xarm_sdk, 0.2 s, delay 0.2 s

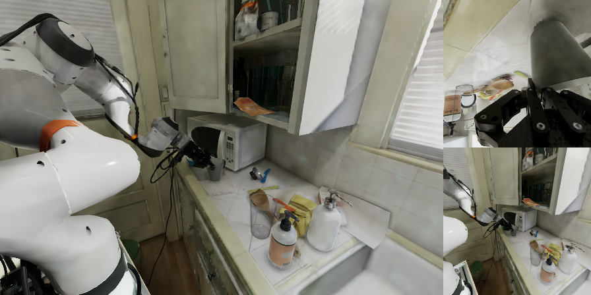R 530 216 100, 44 -63 -64, 88 44 18, 10. Camera 16 -365 511, 66 66 -37, 71 -71 0
arm.set_servo_cartesian([529.6, 215.6, 100.2, 164.3, 48.6, 104.6])
arm.set_gripper_position(96)

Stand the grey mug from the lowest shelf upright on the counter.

arm.set_servo_cartesian([533.3, 210.8, 94.1, 163.8, 48.5, 103.4])
arm.set_gripper_position(0)
